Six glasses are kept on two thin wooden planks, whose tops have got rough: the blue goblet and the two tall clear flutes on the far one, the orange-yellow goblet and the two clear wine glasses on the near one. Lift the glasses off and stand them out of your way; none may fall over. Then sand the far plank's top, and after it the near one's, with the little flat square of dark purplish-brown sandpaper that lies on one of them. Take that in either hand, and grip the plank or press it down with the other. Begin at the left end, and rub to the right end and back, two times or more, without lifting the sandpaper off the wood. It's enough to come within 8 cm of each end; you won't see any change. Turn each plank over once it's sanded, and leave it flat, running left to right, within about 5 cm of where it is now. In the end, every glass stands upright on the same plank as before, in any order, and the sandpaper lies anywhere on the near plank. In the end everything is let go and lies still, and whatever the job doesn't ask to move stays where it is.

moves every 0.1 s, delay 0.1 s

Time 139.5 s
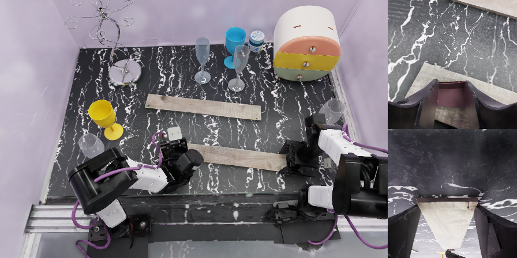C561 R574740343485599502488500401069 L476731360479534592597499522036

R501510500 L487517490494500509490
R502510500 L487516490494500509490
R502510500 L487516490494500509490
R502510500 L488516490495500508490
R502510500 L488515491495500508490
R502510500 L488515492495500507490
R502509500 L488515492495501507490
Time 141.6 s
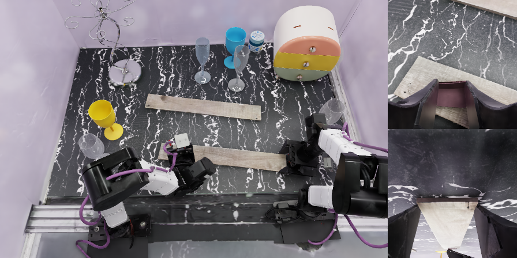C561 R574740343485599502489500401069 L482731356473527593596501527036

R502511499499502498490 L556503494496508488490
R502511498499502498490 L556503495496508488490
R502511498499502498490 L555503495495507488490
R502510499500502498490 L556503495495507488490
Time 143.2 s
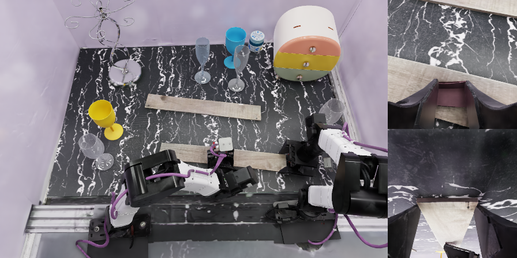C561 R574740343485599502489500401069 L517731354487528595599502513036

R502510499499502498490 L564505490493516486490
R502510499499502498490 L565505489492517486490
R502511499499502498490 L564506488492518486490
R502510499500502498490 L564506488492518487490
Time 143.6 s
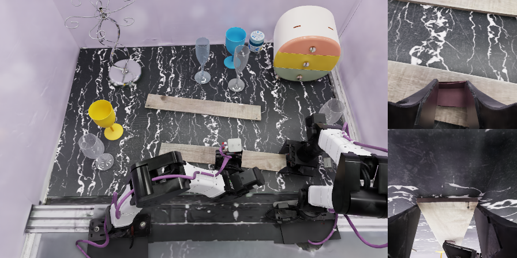C561 R574740343485599502489500401069 L524731353493527596600502507036

R502510499500502498490 L564507487492520487490
R502510499500502498490 L565508486491521487490
R502510499499502498490 L565509486491523488490
R502511499499502498490 L566509485491524488490
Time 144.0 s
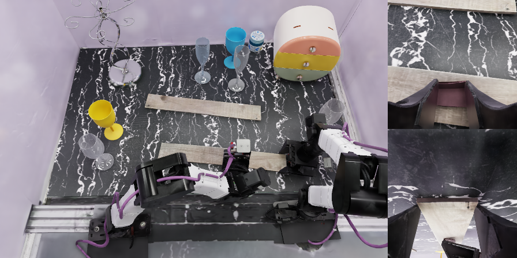C561 R574740343485599502489500401069 L532731353500528596600503499036

R502510499499502498490 L566509485491525489490
R502510499500502498490 L565508484491526489490
R502510500500502498490 L565508484491528489490
R502510499500502498490 L565508483491528489490
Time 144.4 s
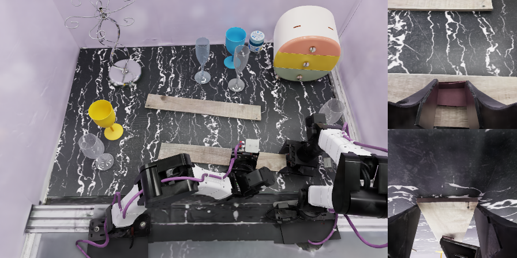C561 R574740343485599502489500401069 L539731353509528595599503489036

R502510499499502498490 L565509482491530490490
R502510499500502498490 L564510481491530490490
R502510499500502498490 L557510482491527491490
R502510499500502498490 L553512481491525492490
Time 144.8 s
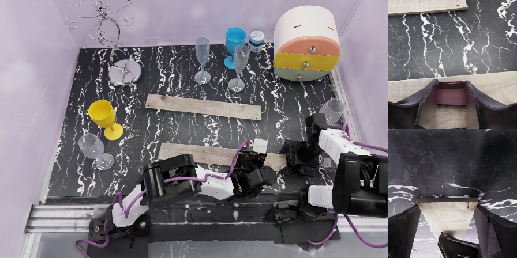C561 R574740343485599502489500401069 L547731352521529593597502477036

R502511499499502498490 L550513481491524493490
R502511498499502498490 L547515481491524493490
R502511499499502498490 L543516481491523494490
R502510499500502498490 L541517481491522495490
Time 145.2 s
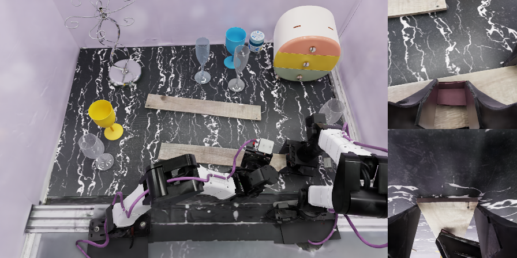C561 R574740343485599502489500401069 L552731352529530591595501469036

R502510499500502498490 L540518481491522495490
R502510499500502498490 L540519481491522496490
R502510499499502498490 L535519482491520496490
R502511498499502498490 L532519482491518496490
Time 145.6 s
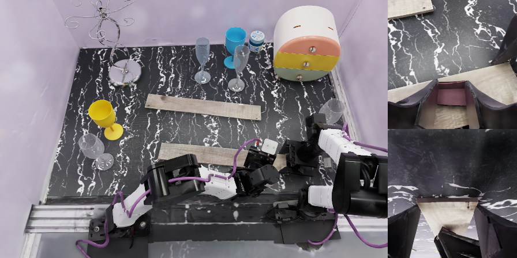C561 R574740343485599502489500401069 L556731351535530588593500463036

R502511499499502498490 L528519483491516497490
R502510499500502498490 L527519484491516497490
R502510499499502498490 L526519484491515497490
R502510499500502498490 L525519484491515497490
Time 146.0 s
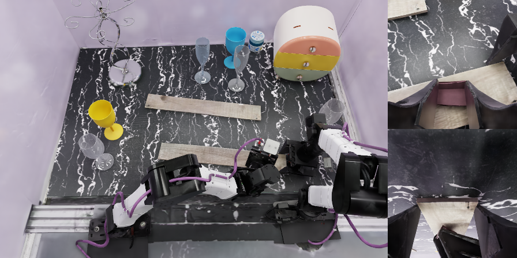C561 R574740343485599502489500401069 L557731351537531588592500461036

R502510499499502498490 L525519484491515497490
R502510499500502498490 L525519484491515497490
R502510499499502498490 L524519484491514497490
R502510499500502498490 L525516482492513495490
R502511499499502498490 L526513481493512493490
R502510499500502498490 L530510479494514492490
R502510499499502498490 L534508477494515490490
R502510499500502498490 L534508477494515491490
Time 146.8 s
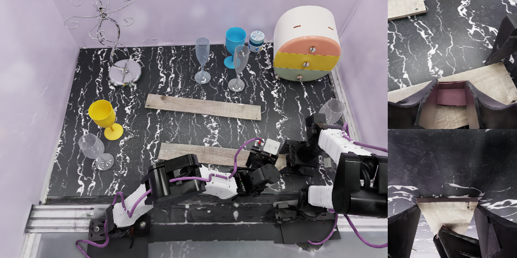C561 R574740343485599502489500401069 L558731351538530587592499460036

R502510499499502498490 L536509476494516492490
R502510499500502498490 L536510476494516494490
R502510499499502498490 L537510475493517495490
R502510499500502498490 L536511475493517495490
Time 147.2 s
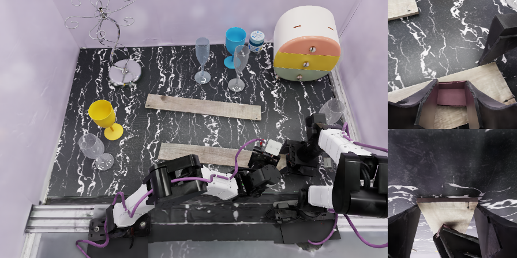C561 R574740343485599502489500401069 L561731350541529586590498457036

R502511499499502498490 L534512475492515497490
R502510499500502498490 L532514474492514498490
R502510499499502498490 L531515474492514499490
R502510499500502498490 L526515476492513499490
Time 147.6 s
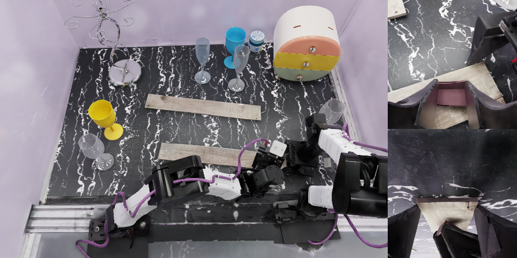C561 R574740343485599502489500401069 L564731348544530584589498454036

R502510499499502498490 L523515477493512498490
R502510499500502498490 L522514478493512498490
R502510499499502498490 L522514478493512498490
R502510499500502498490 L522514478493512498490
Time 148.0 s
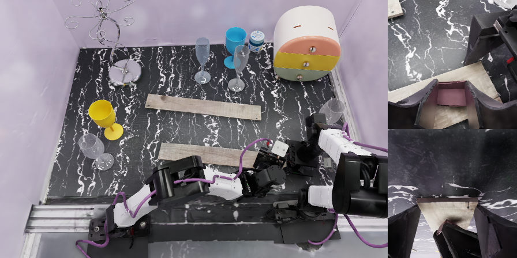C561 R574740343485599502489500401069 L565731348544531584589498454036

R502511499499502498490 L522514478493512497490
R502510499500502498490 L522514478493512497490
R502511499499502498490 L522514478493512497490
R502510499500502498490 L522514478493512497490
R502510499499502498490 L516514480494510499490
R502510499500502498490 L511515481496509501490
R502510499499502498490 L503515484498508505490
R502510499500502498490 L494515487500506508490
R502510499499502498490 L486515490502504511490
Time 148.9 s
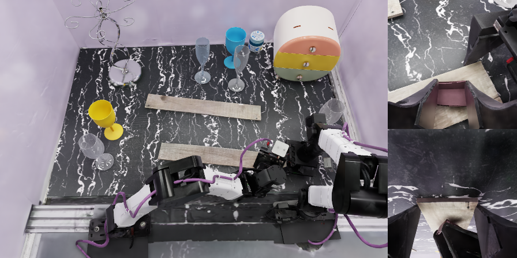C561 R574740343485599502489500401069 L565731348544531584589499454036

R502510499500502498490 L478515493503501513490
R502511499499502498490 L471515495504499515490
R502510499500502498490 L465515499504498517490
R502511499499502498490 L460515501503496516490
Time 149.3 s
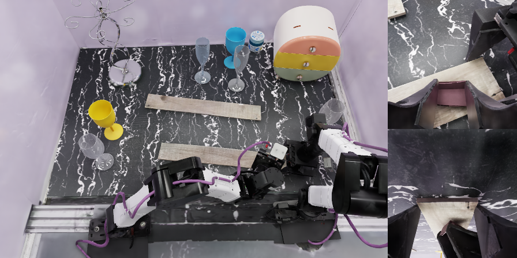C561 R574740343485599502489500401069 L562731347544529585588501453036

R502510499500502498490 L456515504502495515490
R502510499499502498490 L454515505502493514490
R502510499500502498490 L452515506502493513490
R502510499499502498490 L453515506501493513490
